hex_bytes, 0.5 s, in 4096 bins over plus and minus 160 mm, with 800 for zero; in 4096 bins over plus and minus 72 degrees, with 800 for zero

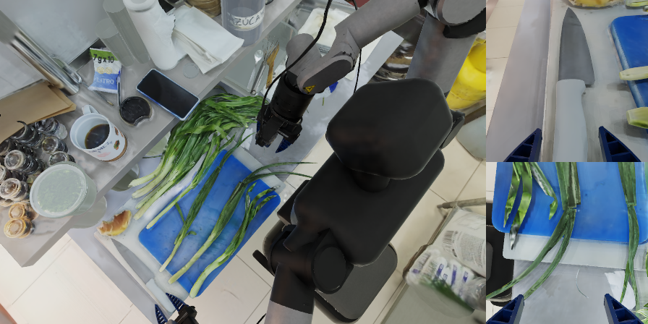R 79 781 267, -22 93 -30, -81 0 59, 59. L -251 970 -202, -67 37 64, 69 0 72, 42. Camera 1019, 0 97 26, 100 0 0

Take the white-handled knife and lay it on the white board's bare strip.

8008008008008008006AC92F7F571980080080096B
